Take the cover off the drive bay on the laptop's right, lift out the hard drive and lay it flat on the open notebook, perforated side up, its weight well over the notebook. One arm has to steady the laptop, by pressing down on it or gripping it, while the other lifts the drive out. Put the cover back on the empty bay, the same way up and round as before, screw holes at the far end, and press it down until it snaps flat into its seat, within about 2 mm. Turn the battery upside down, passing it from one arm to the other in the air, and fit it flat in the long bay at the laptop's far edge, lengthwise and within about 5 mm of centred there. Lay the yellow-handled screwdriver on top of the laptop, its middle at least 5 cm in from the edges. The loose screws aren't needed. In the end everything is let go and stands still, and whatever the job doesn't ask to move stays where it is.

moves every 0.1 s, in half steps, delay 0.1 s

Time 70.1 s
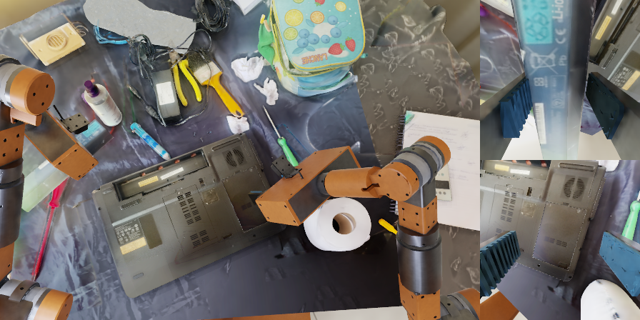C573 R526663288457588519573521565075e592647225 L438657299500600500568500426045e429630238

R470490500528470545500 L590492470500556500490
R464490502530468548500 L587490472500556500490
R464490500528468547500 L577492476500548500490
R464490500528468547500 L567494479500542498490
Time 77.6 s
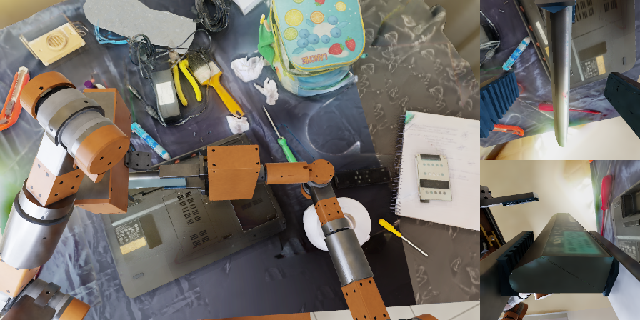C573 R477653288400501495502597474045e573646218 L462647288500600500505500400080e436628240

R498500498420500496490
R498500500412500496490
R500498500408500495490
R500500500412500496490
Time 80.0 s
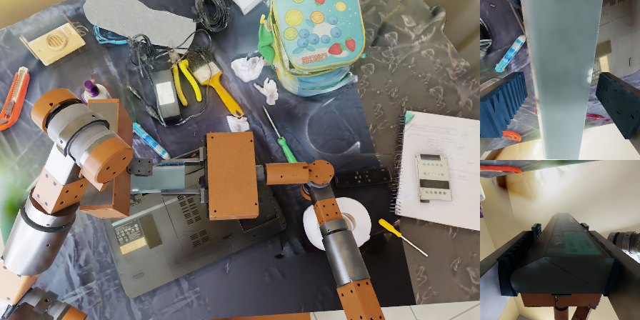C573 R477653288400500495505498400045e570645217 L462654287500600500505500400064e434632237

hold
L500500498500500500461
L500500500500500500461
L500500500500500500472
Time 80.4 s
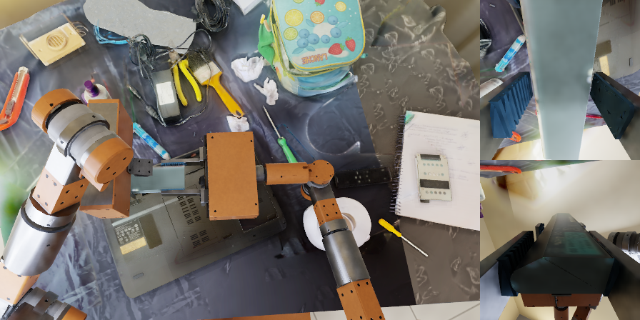C573 R477653288400500494506498400045e570645217 L462654287500600501505500400045e434632237

L500500500500500500481
L500500500500500500481
L500498500500500500481
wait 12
R500500500500500500531
R500500500500500500531
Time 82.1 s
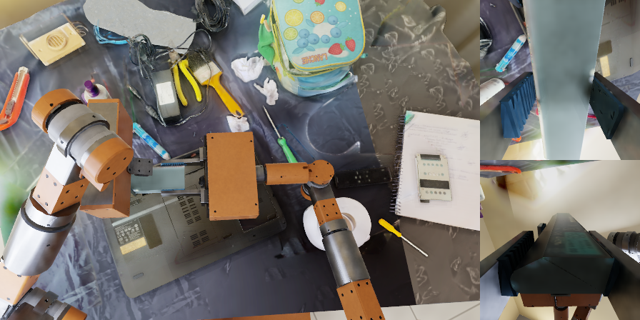C573 R477653288400500494506498400048e570645217 L462654287500600500505500400045e434632237

R500500500500500500523
R500500500500500500511
hold
hold
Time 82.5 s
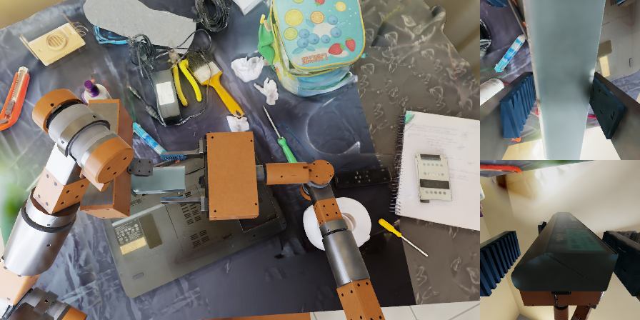C573 R477653288400500494506498400075e571645217 L462654287500600500505500400045e434632237

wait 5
R510500501
R520500501
R544502502
R564502503
R576502504506498498500
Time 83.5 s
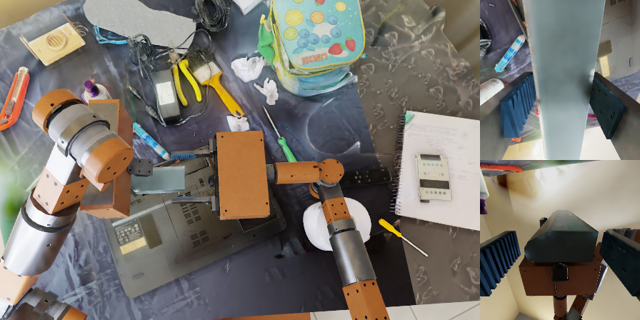C573 R485652289400500494506499400075e575647217 L462654287500600500505500400045e434632237

R580500500512496497500
R572498498535490490500
R564498493557482483500
R566496493565478479500 L502506504500498500490
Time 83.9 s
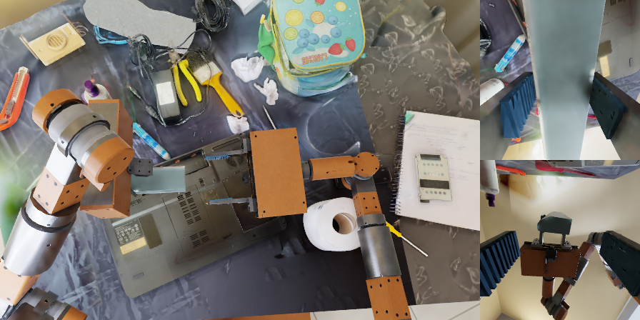C573 R501652287401509486515523404075e584648220 L462654287500600500505500400045e434632236

R571496492569476477500 L506510506500494500490
R575496492571476478500 L513520515500486500490
R575494492571476478500 L519530523502478500490
R575496492571476478500 L523540527500472500490
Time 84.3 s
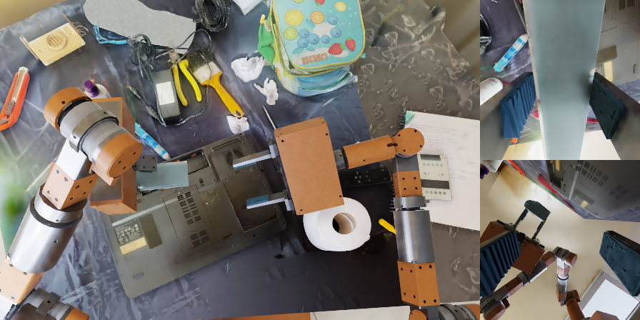C573 R517651284408535480539565434075e596648225 L464659290500600501515501401045e436632236

R575498492571476478500 L528546533500468500490
R575502492571476478500 L523544525500470500490
R575504492571476478500 L517540517500476500490
R587508488557470473467 L511540513500486500490
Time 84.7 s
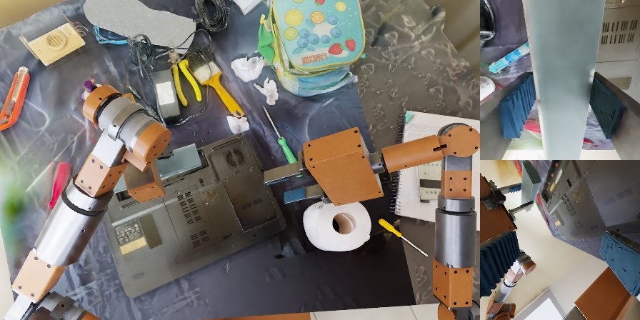C573 R531650283418556488557579479075e608647227 L468667296500600501535501406045e440633235

R599512485548466468467 L510538508
R611518486536462462477 L504540504
R621522484524458455489 L502540502
R621524486522458455500 L500532500
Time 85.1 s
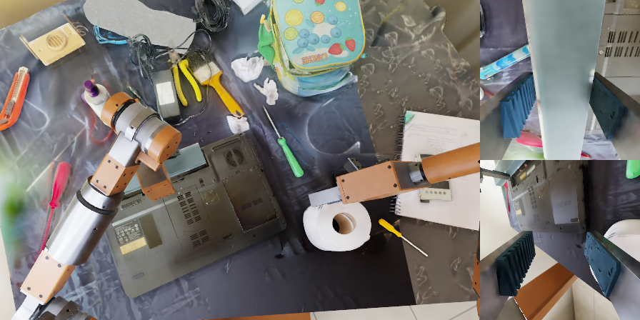C573 R557655278443581488577558528044e625643231 L471677298500600501539501408045e441634233

R621528486524460457500 L500524498
R619530486522460457500 L500512500
R617530486520460457500
R601526487520466463500
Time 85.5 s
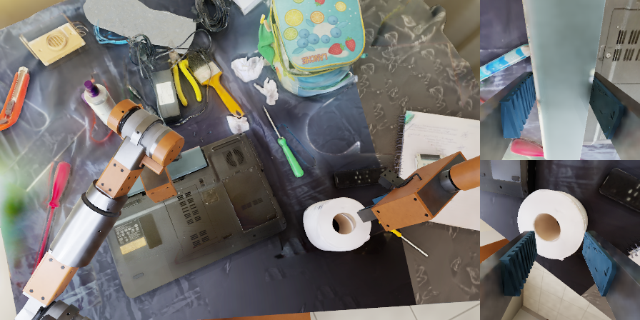C573 R583661274477597490576524560042e639636233 L471680298500600501539501408045e440636232

R587524486518470469500
R567528487513474475500
R551532491511480477500
R532544492505490488500
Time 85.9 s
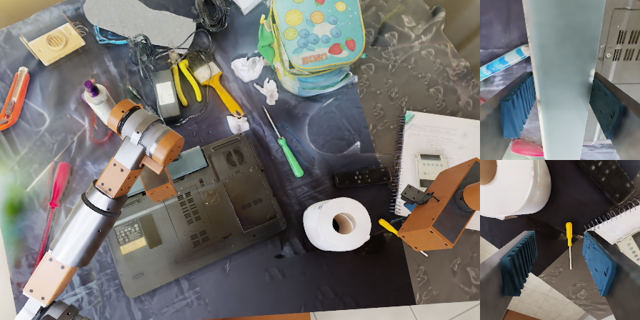C573 R598667272499600500565501576042e649634230 L471680298500600501539501408045e440636232

R520556491
R512544491
R504528492
R502512498
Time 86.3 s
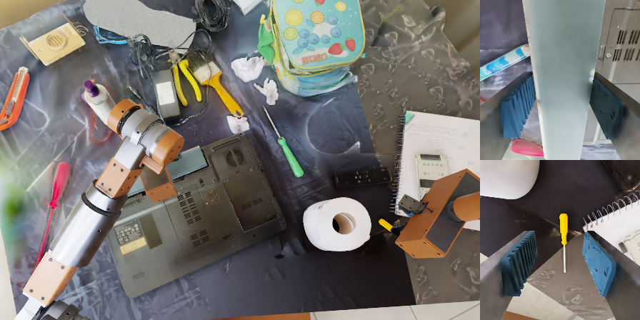C573 R601676271500600500565500576042e653636225 L471680298500600501539501408045e440636232

hold
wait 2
L500502500
L500506500
L500508500498500500490
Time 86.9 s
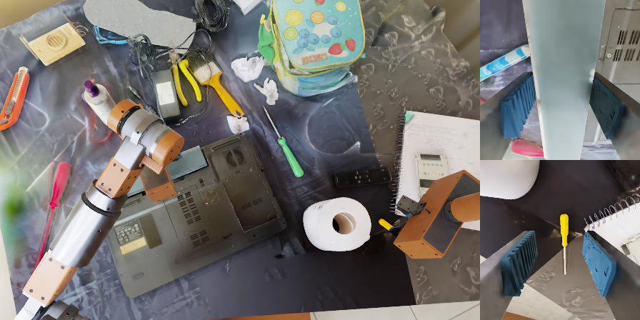C573 R601677270500600499565501576042e653636224 L471680298500600501539501408045e440636232

L500508500
L500506502
L500506502
L500504500
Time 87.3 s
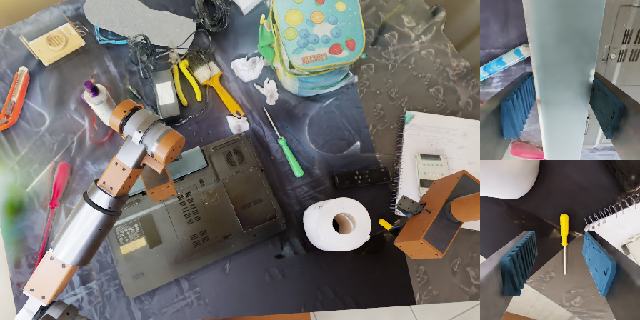C573 R601677270500600499564501576042e653636224 L471682298500600500539500408045e440636232

L500504500
L500506500
L500508500
L500504500
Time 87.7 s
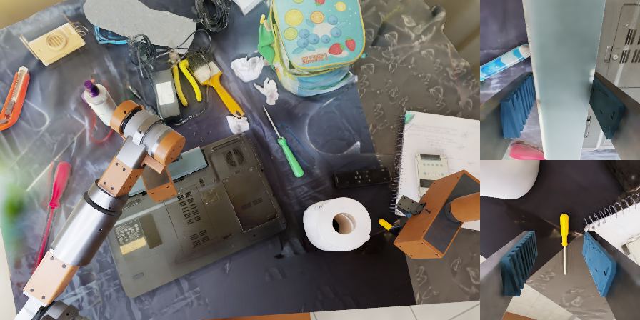C573 R601677270500600499564501576042e653636224 L471683298500600500539500408045e440636232

L500504500
L500506500
L500508498
L500506498
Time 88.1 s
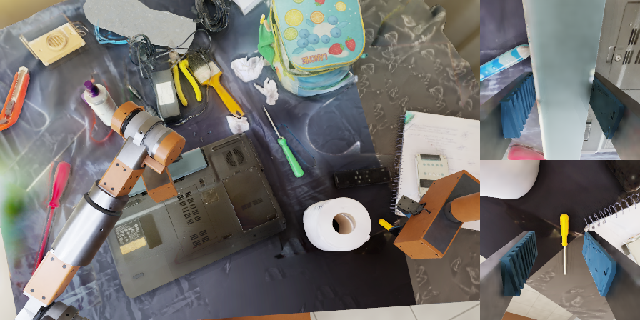C573 R601677270500600499564501576042e653636224 L471684298500600500539500408045e440636232

L500504500
L500506500
L500508500
L500504500
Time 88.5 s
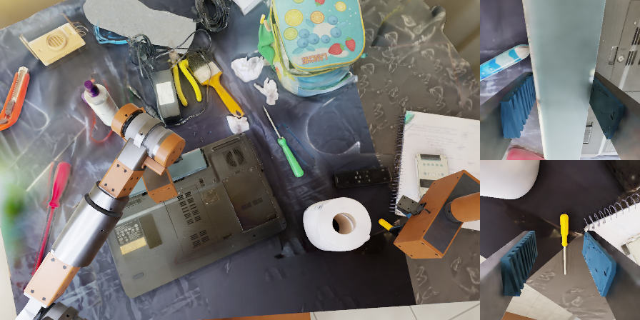C573 R601677270500600499564501576042e653636224 L471685298500600500539500408045e440636231

L500504500
L500506500
L500506500
L500504500
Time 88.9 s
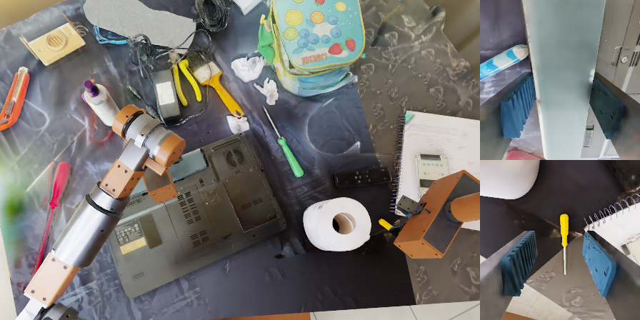C573 R601677270500600499564501576042e653636224 L471686298500600500539500408045e440637231

L500506500
L500506500
L500506498
L500504500
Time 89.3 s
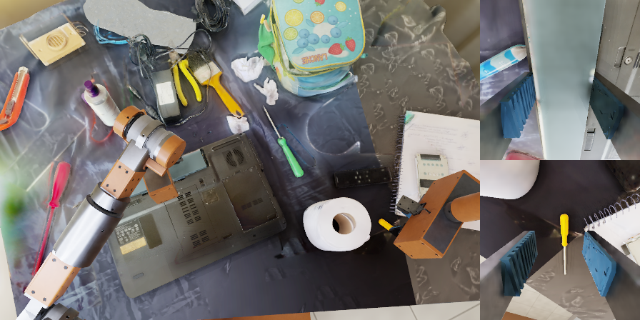C573 R601677270500600499564501576042e653636224 L471687298500600500539500408045e440637231

L500506500
L500500500
L500500500
hold
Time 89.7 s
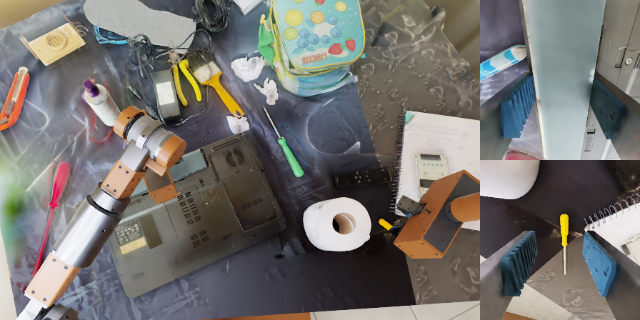C573 R601677270500600499564501576042e653636224 L471687298500600500539500408045e440637231

hold
L500502498
L500504498
L502506498
L502504496
L500500500
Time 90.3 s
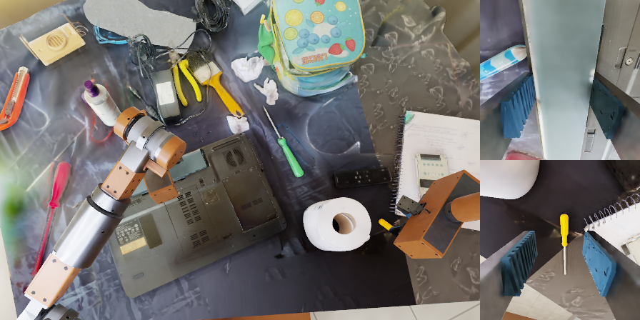C573 R601677270500600499564501576042e653636224 L471687298500600501539501408045e440637231

L500500500
L500500498
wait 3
R502506498500500500486 L500500498500500500514
R504512498500498498486 L500500498500500500514
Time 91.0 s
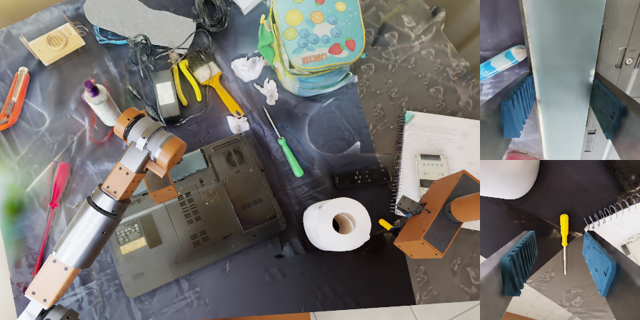C573 R601677271500600500565501576035e653637224 L471687298500600501539501408049e440637230

R512526495500498498493 L500500500500500500509
R518536493
R520542493500498500500
R516546495
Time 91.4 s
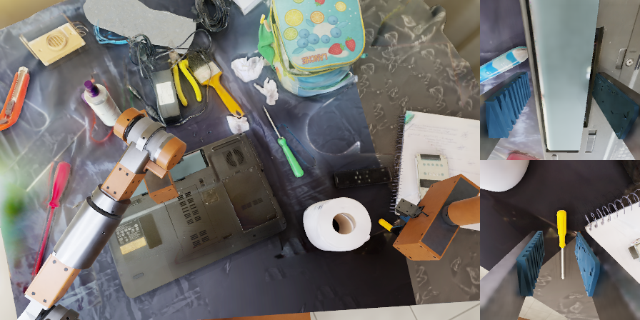C573 R604684270500600500563500578028e655638220 L471687299500600502539501408058e440637230

R510544495 L500492500
R506540494 L500482500
R502528496 L500462502
R500518498 L500444502
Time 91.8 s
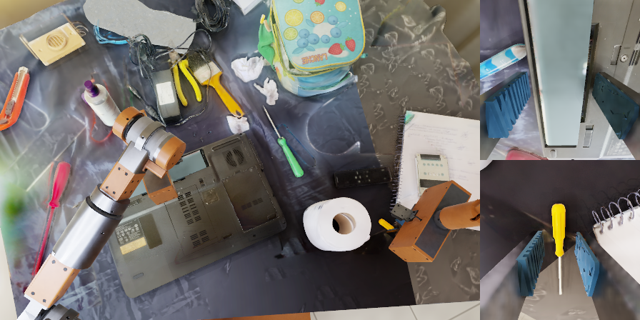C573 R605692269500600500563500578028e657640216 L470684298500600500539501408058e440636231

R500508500 L502438504
L502440502
L502456502
L502474504
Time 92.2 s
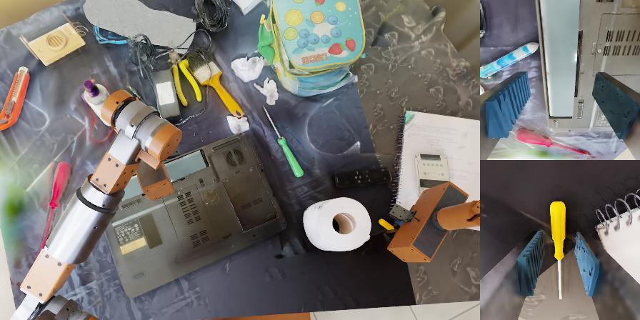C573 R606693269500600500563500577028e657640215 L470672298500600501539501408058e441633234

L500488502
hold
hold
hold
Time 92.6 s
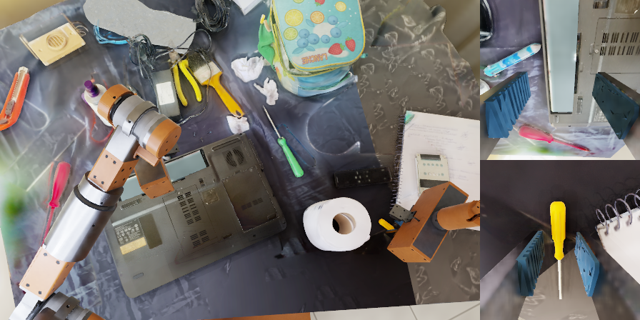C573 R606693269500600500563500577028e657640215 L470670298500600501539501408058e441632235

R500504500
R500508500
R500508500
R500506498
R500506498
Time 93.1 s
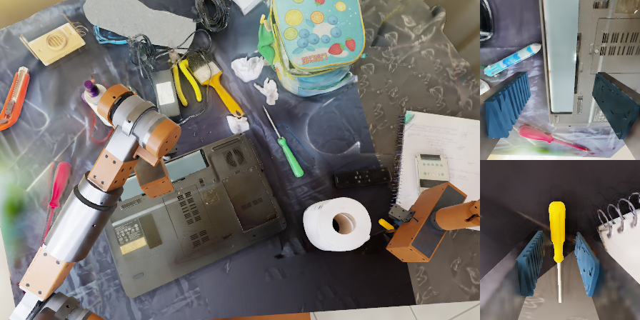C573 R606695269500600500563500577028e657640214 L470670298500600501539501408058e441632235

R500508500
R500508500
R500506500
R500506500
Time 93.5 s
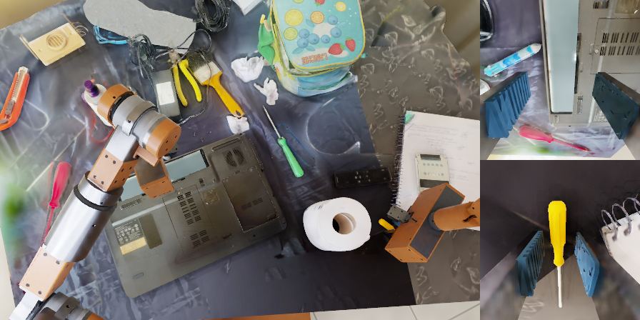C573 R606696269500600500563500577028e657641214 L470670298500600501539501408058e441632235

R500506500
R500508500
R500508500
R500508498
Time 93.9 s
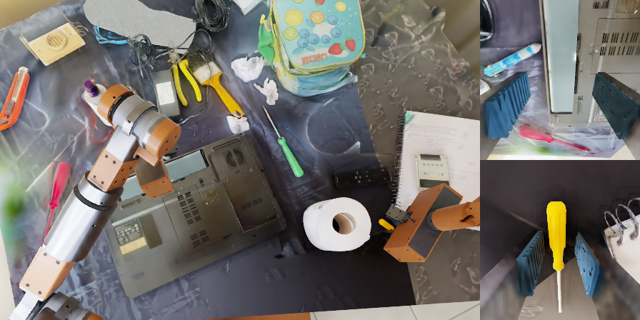C573 R606697269500600500563500577028e657641214 L470670298500600501539501408058e441632235

R500500500
R500500500
R500502500
R500498498
R500496498
hold
R500498500500500500480
R500498500500500500480
R500500500500500500490
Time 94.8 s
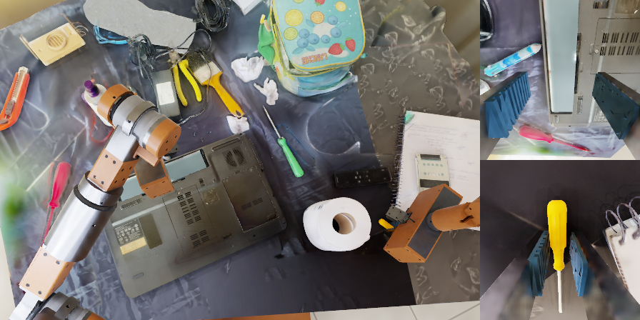C573 R606697269500600500563500577011e657641213 L470670298500600501539501408058e441632235

hold
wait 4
R500492500
R500484500
R500470500
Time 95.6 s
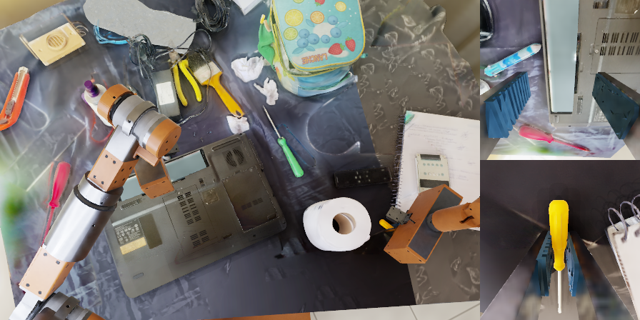C573 R606697269501600499563500578011e657641214 L470670298500600501539501408058e441632235

R500458500
R500466502
R500478502
R500490502
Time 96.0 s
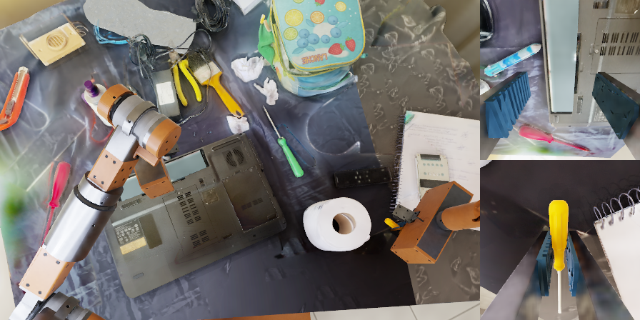C573 R606690268501600499563500578011e657639216 L470670298500600501539501408058e441632235

hold
hold
hold
R498490500 L494498498502496500531
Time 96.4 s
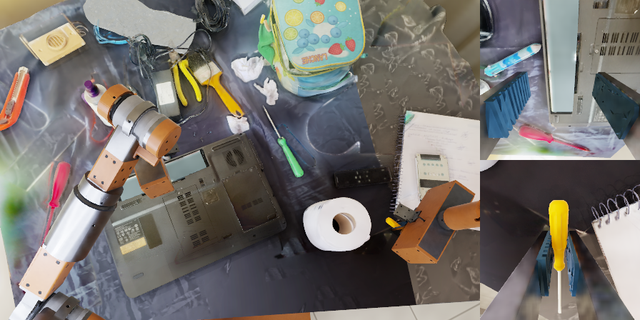C573 R606689269500600500563500578011e657639217 L470670298500600501539501408058e441633235

R496482502 L486494495502492498531
R490460503 L472490491504482496520
R484440503 L459486488508474494508
R471422511 L443480481512466493500
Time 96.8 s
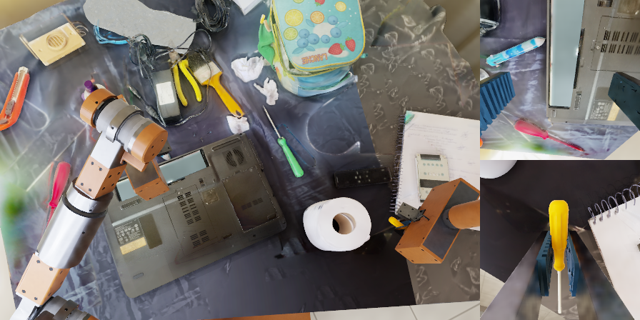C573 R604681269501600499563500578011e654637222 L465667296503600506550503413088e439636232

R459410512 L431474477514458491500
R439428517502504502500 L425474474515454489500
R423448520502510502500 L423472474514452491500
R397474523500512500500 L421472474514452491500
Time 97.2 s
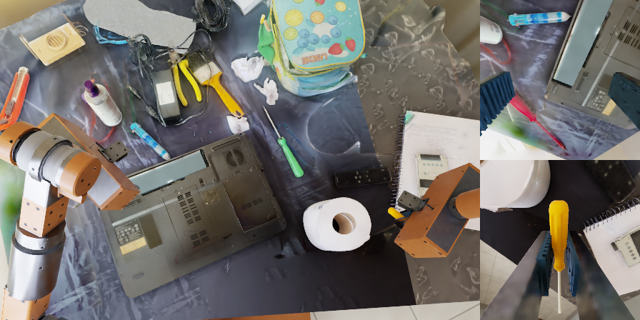C573 R592665271500600499566500575012e642635233 L449661291506598518577507437088e435643224

R376494528500514500500 L421472474517452489500
R364500527500516502500 L421472472517452489500
R358502527500516502500 L423470472514452491500
R356504527500516500500 L425470476514454491500
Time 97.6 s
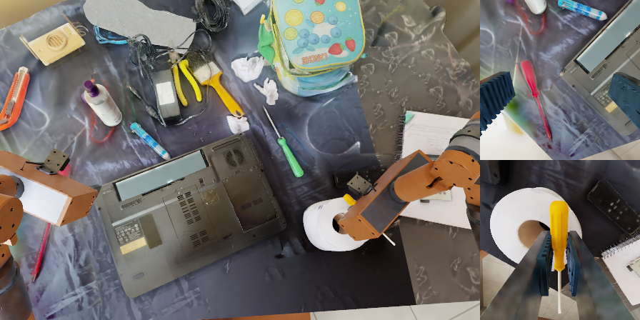C573 R564665278500600499576500565012e618634242 L432654286504595532595506471088e433647218

R358504527500516500500 L427472476516456491500
R358502527500516500500e365480509 L439478479512464493500
R358502527500516500500e364472501 L453482484508472492500
R367510519498514502500 L468488490506482496500
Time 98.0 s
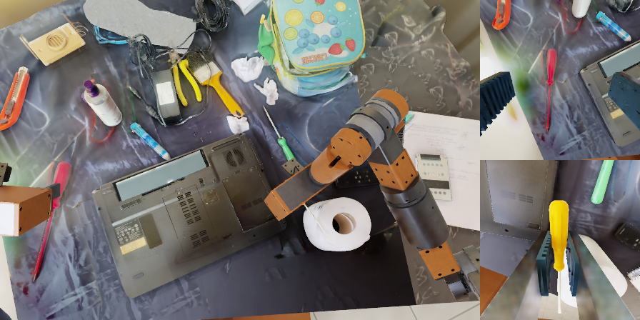C573 R534667285501600500584499554012e591629246 L418649282500591541600501499088e432649216

R379512520498514502500 L482494495504490498500
R403522515500512500500 L492496498502494498500
R423530510500508500500e427478482
R439540509e437486479
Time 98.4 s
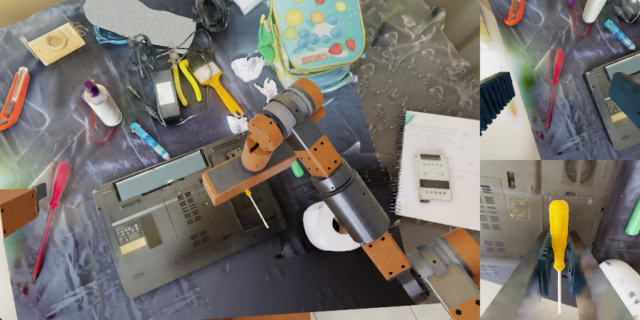C573 R513672290501600500589500546012e572622245 L416648281498590543600500504088e432649215

R446546505
R456550504
R464550506
R476536503
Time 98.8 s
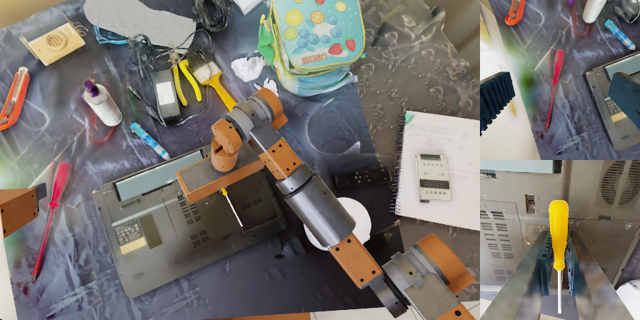C573 R503683291500600499589501545011e563619242 L416648281498590543600500504088e432649215

R486522499
R494510500
hold
hold
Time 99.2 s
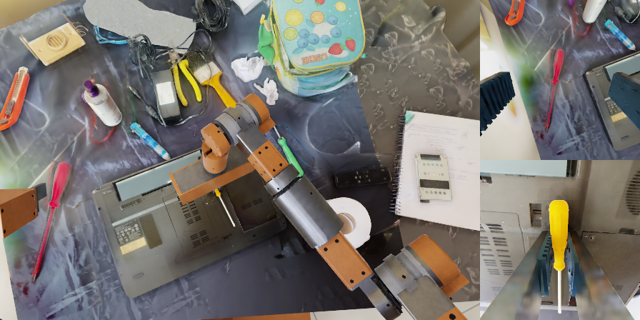C573 R501686291500600499589501545011e560618242 L415648281498590543600500504088e432649215

hold
R500502500
R500506500
R500508500
R500508500
R500506500
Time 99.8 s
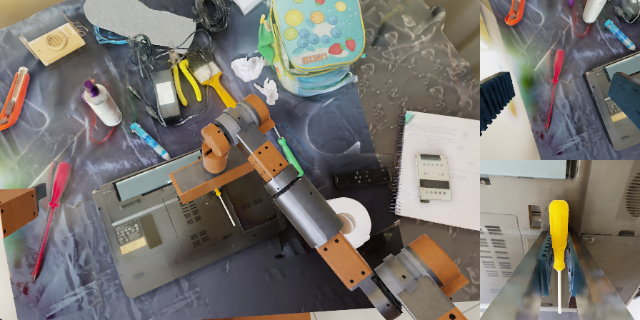C573 R501686291500600499589501546011e560618242 L415648281498590543600500504088e432649215

R500508498
R500508498
R500500500
R500500500
R500502500
R502498500
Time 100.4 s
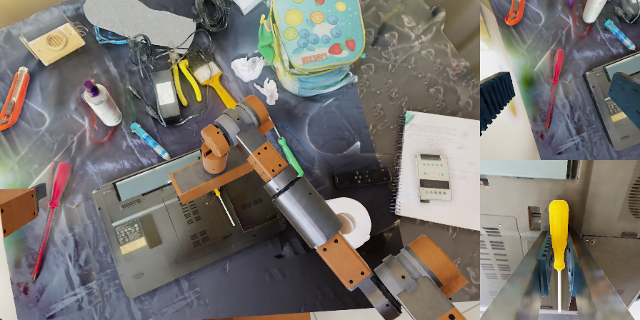C573 R501687291500600499589501546011e560618242 L415648281498590543600500504088e432649215

R502496498
hold
hold
hold
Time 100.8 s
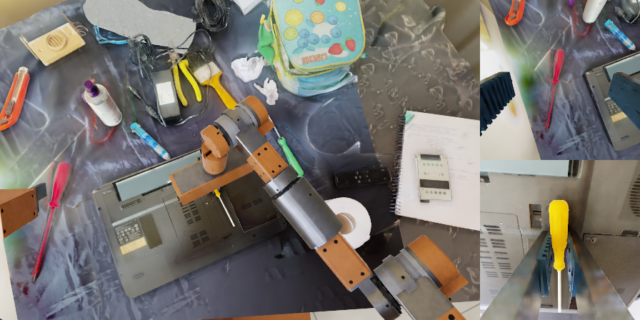C573 R501687291500600499589501546011e560618241 L415648281498590543600500504088e432649215

hold
R500502500500500500529
R500502500500500500529
R500500500500500500520
R500500500500500500507
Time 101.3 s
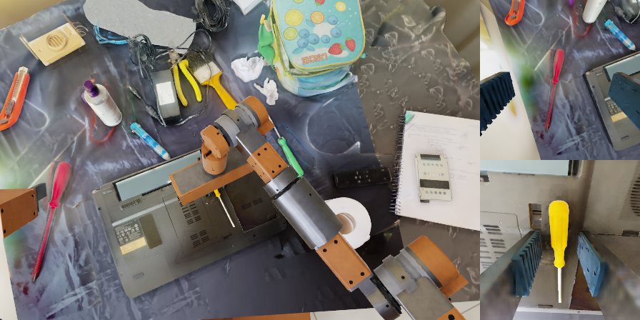C573 R501687291500600499589501546040e560618241 L415648281498590543600500504088e432649215

hold
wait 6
R500490500
R500482500
R500462502
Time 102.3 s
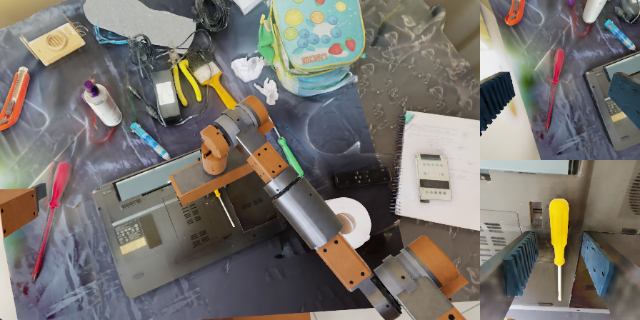C573 R501685291500600499589500546040e560618242 L415648281498590543600500504088e432649215

R502444500
R510438497502500500540
R518438493502500500540
R541448486508502504537e531544486
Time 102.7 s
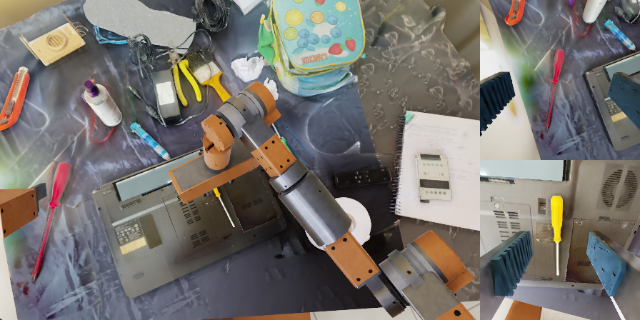C573 R503672290501600499588500547063e564620242 L415648281498590543600500504088e432649215

R559458477514504509525e549572472
R580470464515506511513
R598476459518506509500
R604478457518506507500
